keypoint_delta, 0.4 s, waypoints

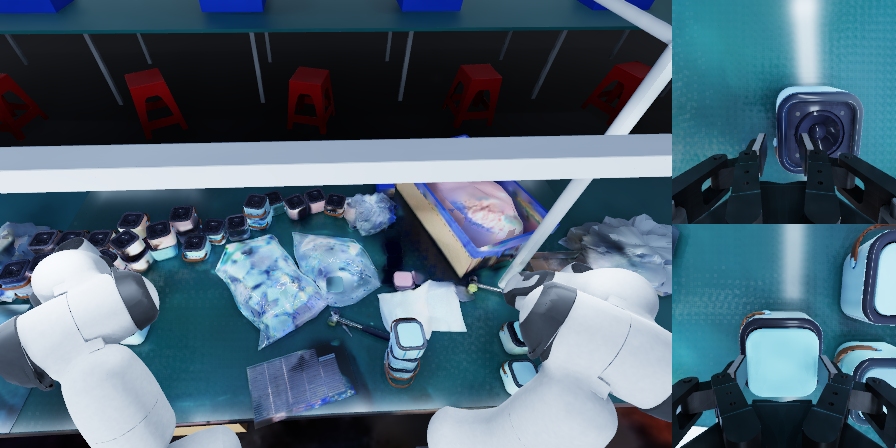R 614 1011 440, 1 100 0, 5 0 -100, 61. L -673 1021 506, 0 100 -3, -4 -3 -100, 30. Camera 1114, 1 76 65, 100 -1 0

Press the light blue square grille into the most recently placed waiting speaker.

R499518501499499479496499522 L502506499501502503501499512
